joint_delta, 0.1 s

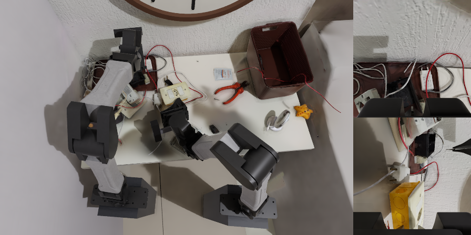R joints 49 112 40 47 22 -78, 369 41 53, 84 40 -37, 35 12 93, 23. L joints -4 107 84 -24 -12 -12, 481 220 117, 68 15 -72, 21 -98 -1, 4. Camera -25 31 855, 38 2 -93, 7 -100 1

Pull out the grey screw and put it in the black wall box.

R502518503524517491501 L506547486540445434496
